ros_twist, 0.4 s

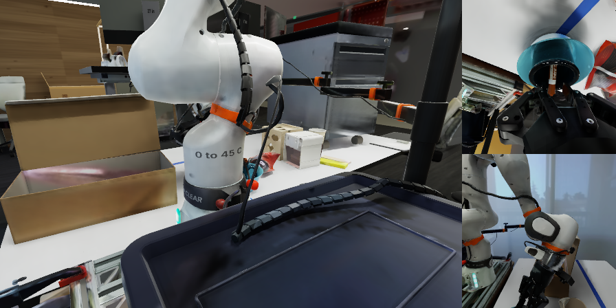R 273 -232 123, -46 -31 -83, 57 -82 -1, 38. Camera -372 213 376, 79 -54 -31, -56 -83 0

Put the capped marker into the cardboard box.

twist: {linear: {x: -0.029, y: -0.018, z: -0.051}, angular: {x: -0.01, y: 0.00, z: 0.01}}
gripper: {position: 0.037}
